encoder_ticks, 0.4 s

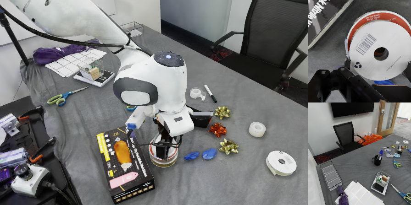R joints -34 42 -5 -102 5 145 17, 511 -403 52, 0 -1 -100, 87 50 -1, 79. Camera 264 -724 629, 40 63 -67, 82 -57 -6
1665,2523,1994,882,2104,3692,2245,79

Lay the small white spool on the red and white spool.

1666,2520,1994,880,2105,3689,2244,70
